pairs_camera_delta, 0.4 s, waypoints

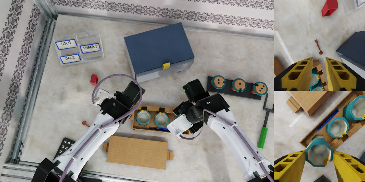R 184 116 859, -19 32 93, -63 -77 13, 58. L -70 43 861, -12 -12 99, 37 -93 -7, 26. Camera 946, 0 -24 -97

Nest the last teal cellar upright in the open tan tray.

R: position x=+0 y=+0 z=-1 rotation rx=-0.1 ry=-0.1 rz=+0.2 grip=-41 | L: position x=-21 y=-12 z=+25 rotation rx=-11.5 ry=+8.3 rz=-15.8 grip=-1
